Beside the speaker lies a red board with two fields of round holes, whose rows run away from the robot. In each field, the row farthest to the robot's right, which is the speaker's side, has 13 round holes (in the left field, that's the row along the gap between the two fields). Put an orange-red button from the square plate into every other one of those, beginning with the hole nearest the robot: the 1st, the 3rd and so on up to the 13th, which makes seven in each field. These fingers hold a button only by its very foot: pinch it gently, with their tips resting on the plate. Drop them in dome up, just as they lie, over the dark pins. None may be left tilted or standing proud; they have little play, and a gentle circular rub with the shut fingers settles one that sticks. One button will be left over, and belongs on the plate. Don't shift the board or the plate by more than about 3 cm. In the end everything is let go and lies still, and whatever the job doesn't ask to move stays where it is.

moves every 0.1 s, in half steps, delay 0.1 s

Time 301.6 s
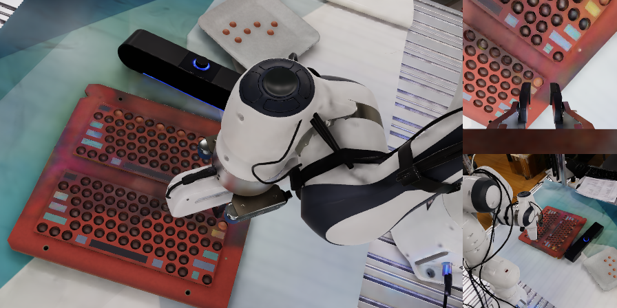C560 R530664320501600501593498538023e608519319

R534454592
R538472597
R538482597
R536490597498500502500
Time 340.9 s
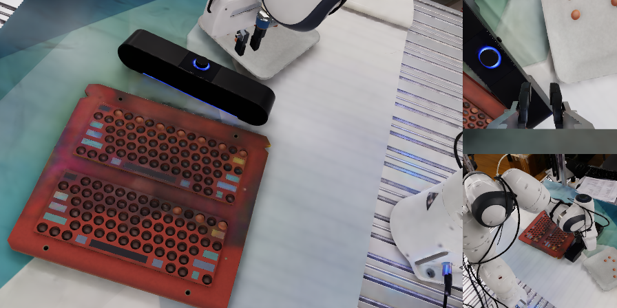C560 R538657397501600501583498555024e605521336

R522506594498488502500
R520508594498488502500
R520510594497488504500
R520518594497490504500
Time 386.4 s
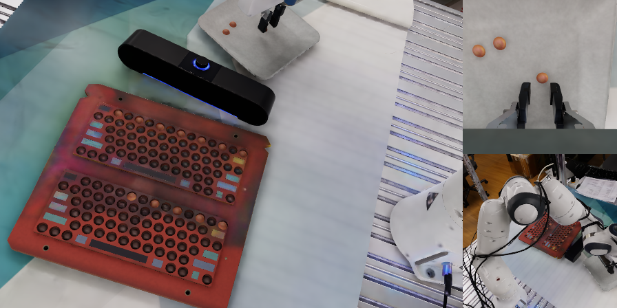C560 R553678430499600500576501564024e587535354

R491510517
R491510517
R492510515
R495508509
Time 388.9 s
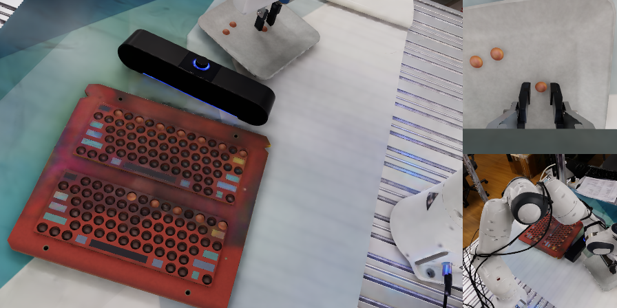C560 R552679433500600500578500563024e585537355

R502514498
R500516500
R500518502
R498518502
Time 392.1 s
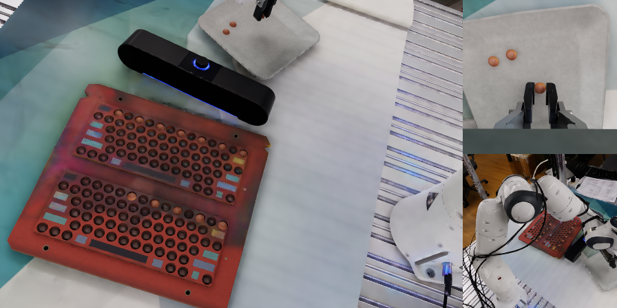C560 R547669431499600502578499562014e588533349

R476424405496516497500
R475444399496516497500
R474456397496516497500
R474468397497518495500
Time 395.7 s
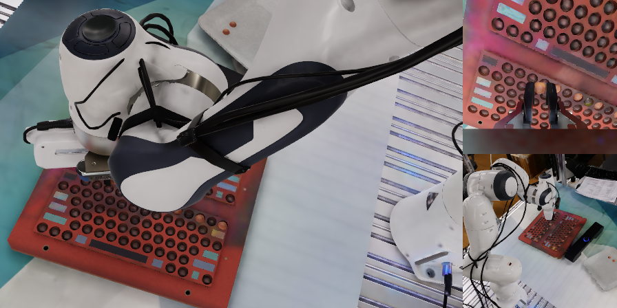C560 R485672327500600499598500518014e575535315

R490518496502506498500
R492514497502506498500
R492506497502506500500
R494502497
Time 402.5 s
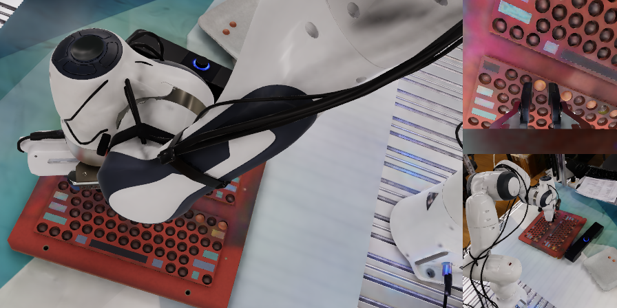C560 R482676327500600500599500515025e571539314

R501462504
R508436513
R519414523500498498500
R534408542
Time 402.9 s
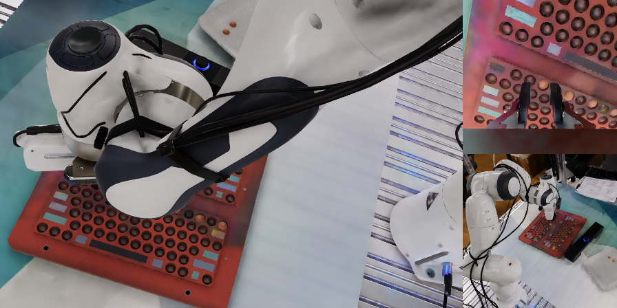C560 R481672329499600500599501515024e573537316

R546410558
R560428570498496498500
R571446576
R575464578499496496500
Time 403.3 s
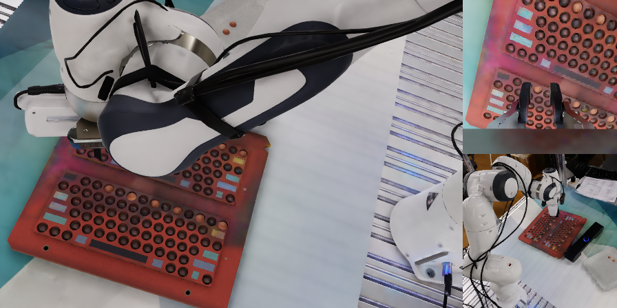C560 R483661339499600501599501517024e579532319

R577474577499496496500
R575482574498494498500
R574486574496494497500
R572488574498494500500
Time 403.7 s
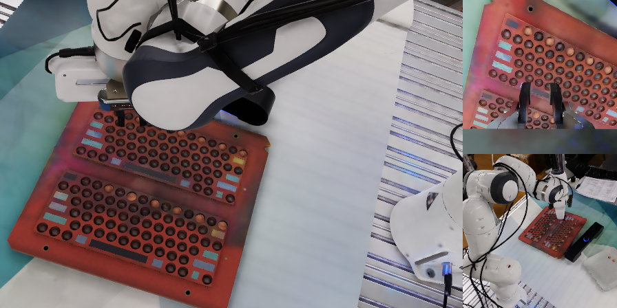C560 R491660353500600501598500519024e583529323

R567488575
R565488575498494500500
R563488575
R561488574498494502500
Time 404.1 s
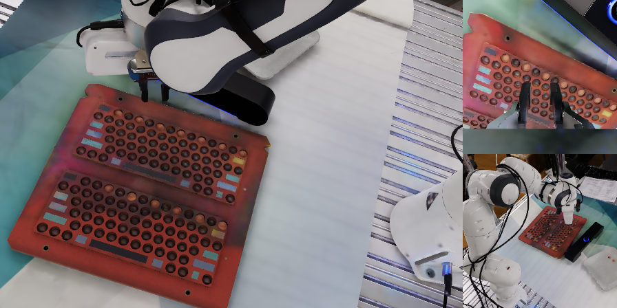C560 R499660366501600501598498521024e585528327

R561488574
R562488572497496504500
R560490572499496504500
R558490572499496504500
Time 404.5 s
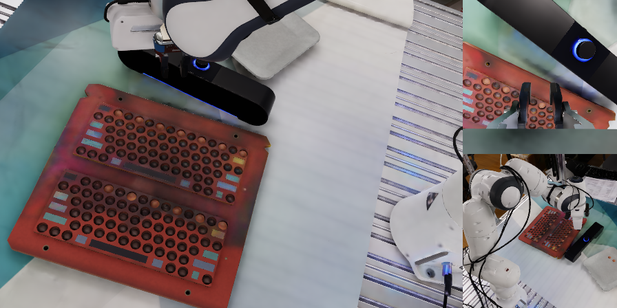C560 R506659380502600501597498524024e587528331

R556490571499494504500
R556490571497494504500
R554490571497496504500
R551492573497496504500
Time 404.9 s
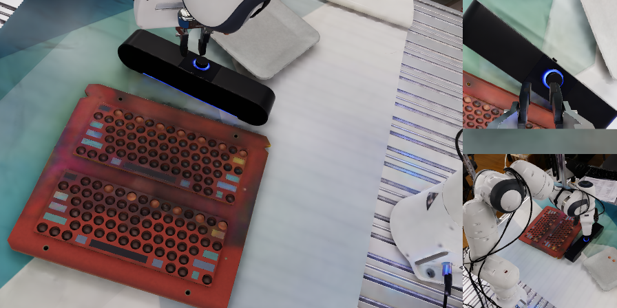C560 R514659393502600501596497527024e588527335

R549492572497496504500
R546492572497496506500
R543494575497498506500
R539496577497498506500
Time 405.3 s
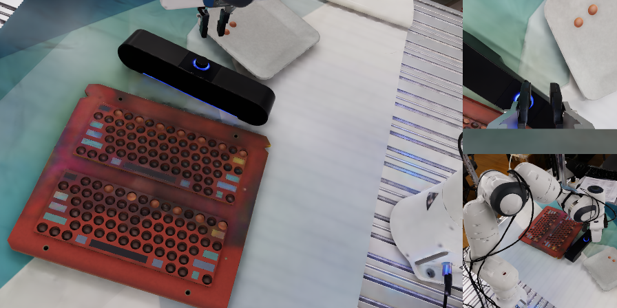C560 R522659405502600501595498530024e590528338

R538500579497498504500
R536508580
R536516580498498502500
R533530576
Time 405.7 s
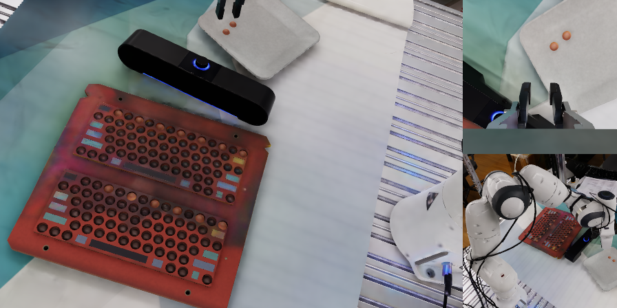C560 R529659418501600501595499531024e590529343

R531542574
R524558564
R516564553
R504558537
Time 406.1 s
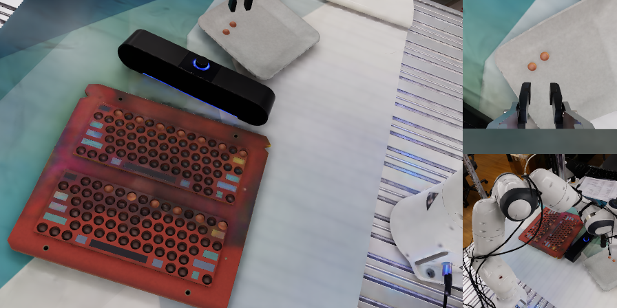C560 R536665428502600500595498532024e587533348

R494554523
R490546515
R488540510
R489534508
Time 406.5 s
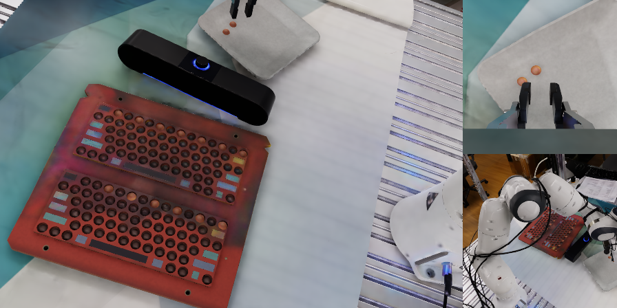C560 R537673431503600500595498532024e583537352

R491528509
R493522509
R493514507
R491510505
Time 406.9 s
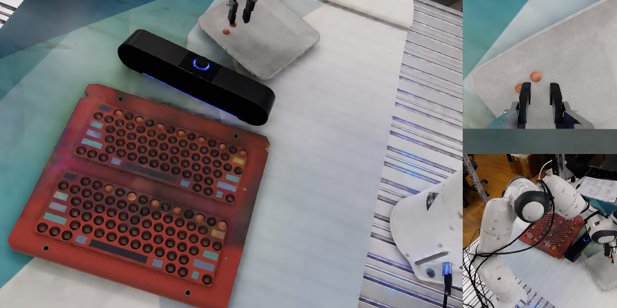C560 R537677431503600500595497532024e581540354

R491508505
R487508508
R484510512
R486508512
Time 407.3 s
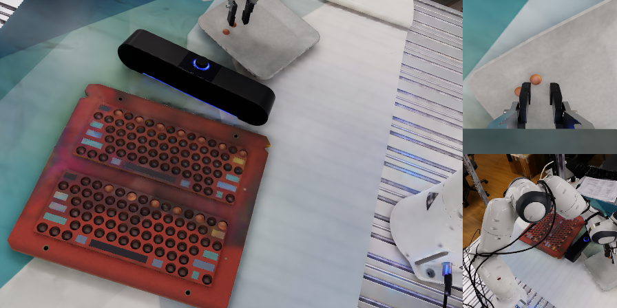C560 R536678432503600500595498532024e580541355

R489506508
R491504507
R491500503
R491500503
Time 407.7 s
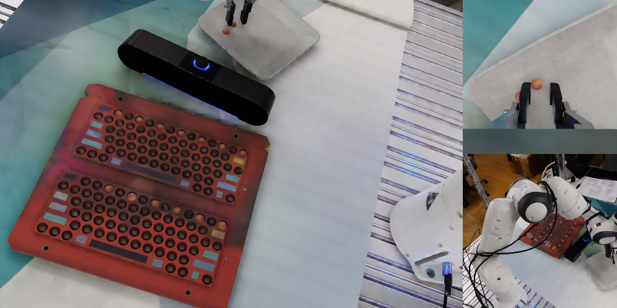C560 R536679433503600500595498533024e579542355

R491498503
R494500501
hold
hold
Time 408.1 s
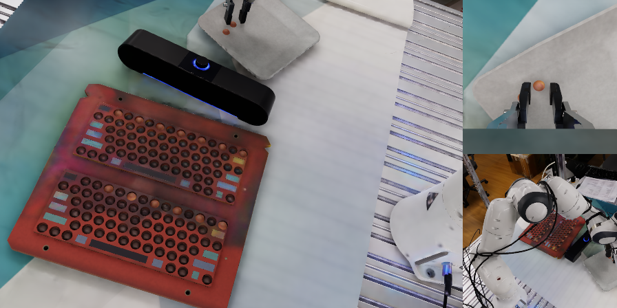C560 R535679433501600500595499532024e579542355

hold
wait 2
R500492498500504500500
R500484498500510500500
R499476494500526500500
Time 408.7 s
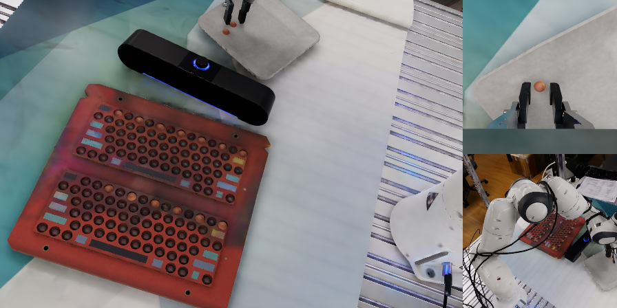C560 R534679433500600500595500531024e579542355

R496470489500542500500
R495472481500552498500
R492474470498556498500
R494480463498556498500
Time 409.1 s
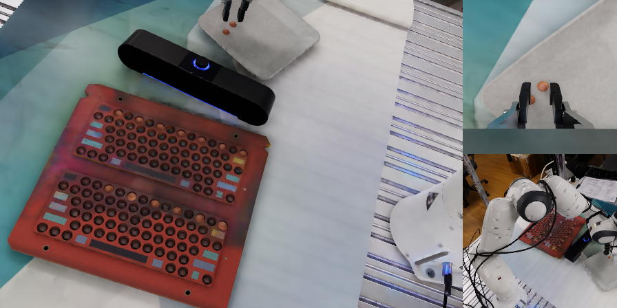C560 R533678433499600501599501511024e578542353

R497484457496558497500
R503486456496558497500
R505488456496558497500
R508494463496548497500
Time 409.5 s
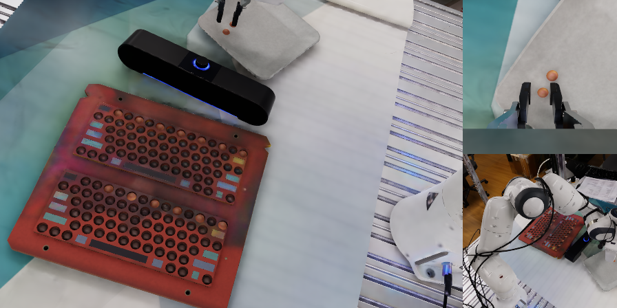C560 R530677429499600502599501484024e577541350

R509498467496536497500
R510500475496526497500
R513502482496518497500
R512502486496512497500
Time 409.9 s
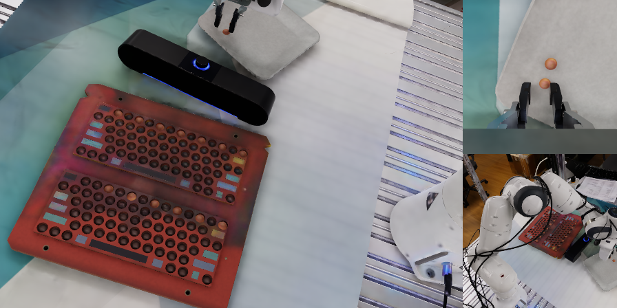C560 R529678426499600501596501471024e576541349

R509504491498508498500
R505506497498506498500
R504504499498506498500
R502502498498506498500
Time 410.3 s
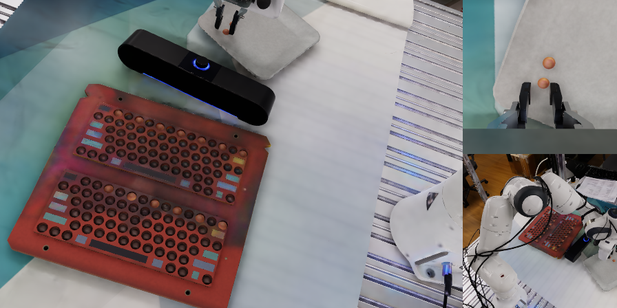C560 R530679426499600500595501469024e575542349

hold
hold
hold
R502500500
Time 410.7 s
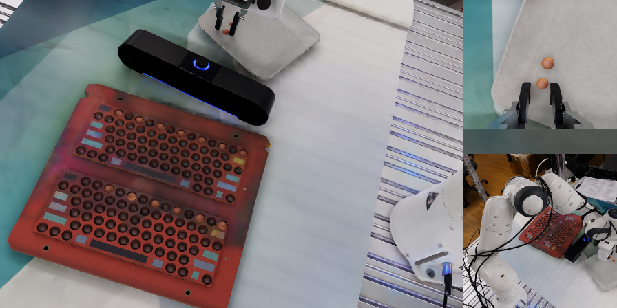C560 R530679426499600500595501469024e575542349

R502504500
R502508500
R504510501
R502510500
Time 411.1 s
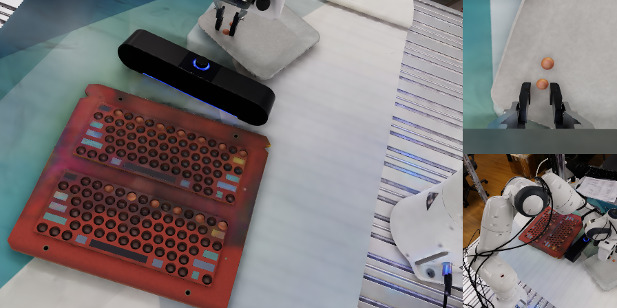C560 R530680426500600500595500468024e575542349

R502510500
R502508502
R500506502
R500506500
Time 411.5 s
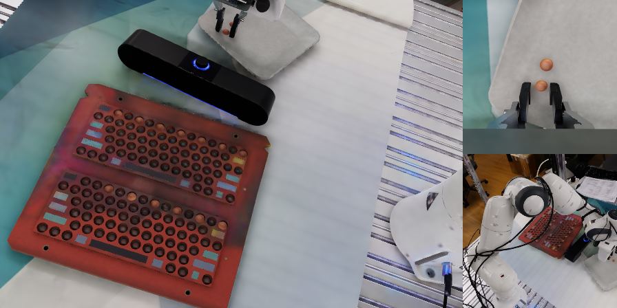C560 R530681426500600500594500467024e574543349

R500506500
R500504500
R500504500
R500504500
R500504500
hold
R500504498500500500495
R500504498500500500495
R500504498
R501504496
R501504496
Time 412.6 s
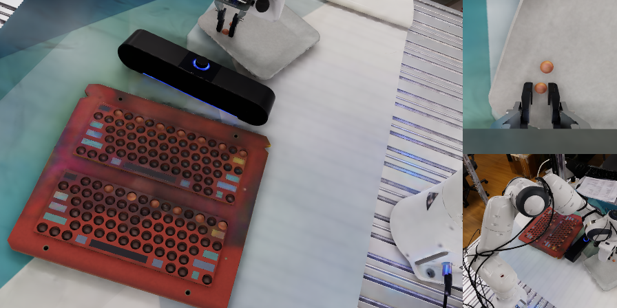C560 R530681427500600500594500467019e574543350

R501504496
R501504496
R501504496
R501504496
R501504496
R501502496
R501504496
R500502498500500500491
R500500500500500500491
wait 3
R500502500500500500507
R500494500
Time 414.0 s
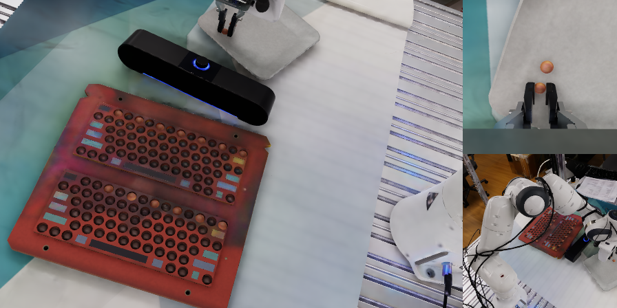C560 R530681427500600500594500467014e574543349

R500488500
R497458495
R495428491
R489404480500496498500
R489384468498494498500
R484384449498490498500
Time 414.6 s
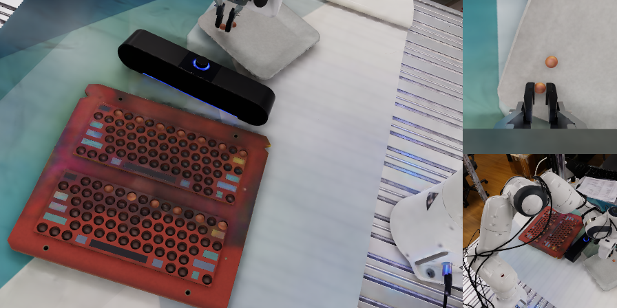C560 R527675426500600501595501468014e576540347

R484392435498490498500
R484414419498488498500
R486432411498488498500
R484450404499488496500
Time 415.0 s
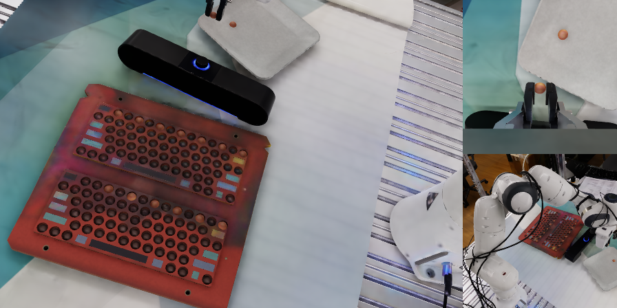C560 R520663417499600501596502473014e581534341

R484460404499488496500
R482468404499488496500
R480474406499488496500
R478476406498486498500
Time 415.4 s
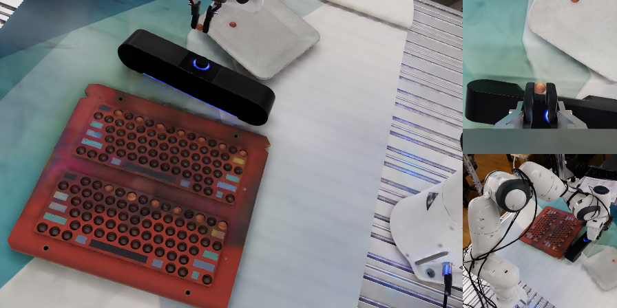C560 R513661404499600501598501478014e582531336

R478478408498486498500
R478478410498486498500
R475476411500488498500
R475476413500488498500
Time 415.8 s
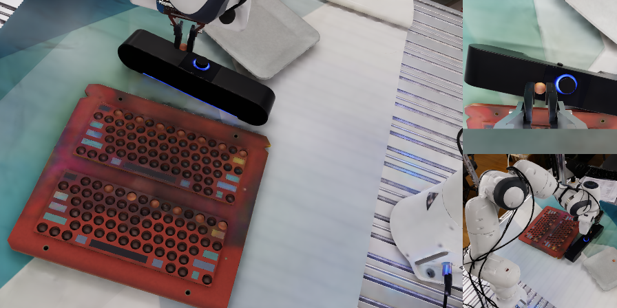C560 R506661391500600499599500484014e582531332

R475476413500488498500
R475476413502486498500
R475476415502486498500
R472476417502486498500
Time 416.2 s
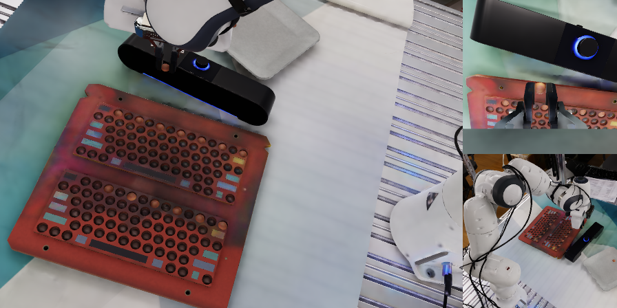C560 R499661377500600499600500491014e582530328

R470478418502486498500
R468476422502488498500
R465476424502488498500
R463478425502488498500
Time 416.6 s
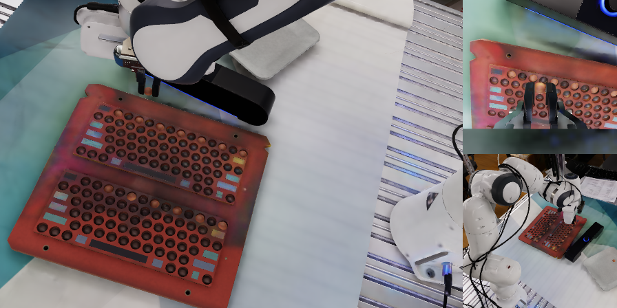C560 R493661363499600499600501497014e581530325

R463480427503486496500
R461484427505486497500
R460486429505486495500
R458494429505488495500
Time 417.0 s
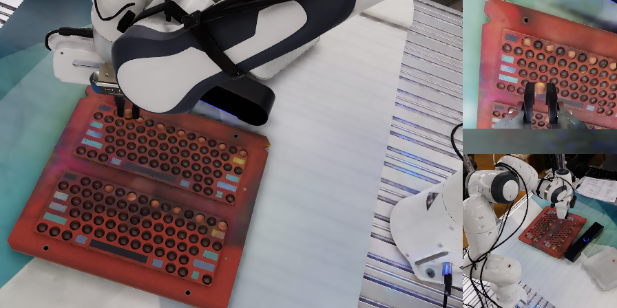C560 R486659350498600498600502503014e580531321

R458500431505488495500
R458510433505490495500
R457520437505492495500
R462534446505496495500
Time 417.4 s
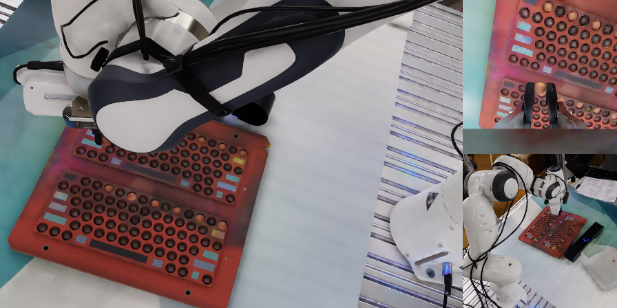C560 R479662337498600498600502508014e576534318

R468542457505498495500
R476538474505498495500
R479536489
R484532498
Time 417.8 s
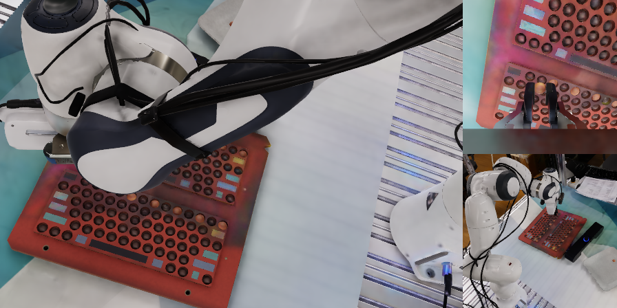C560 R476669330501600499600499509014e571539315

R486526502
R488522502
R488516500
R488512500
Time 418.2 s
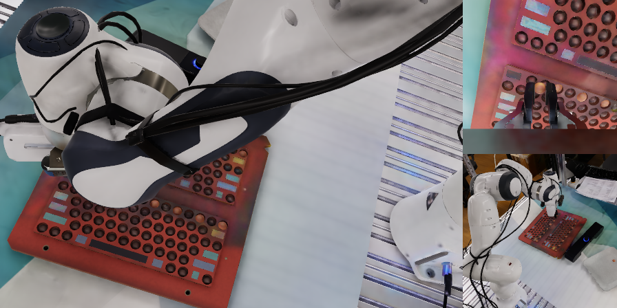C560 R475675329502600500600498510014e568542314

R490504502
R491500503
R491498505
R487498504
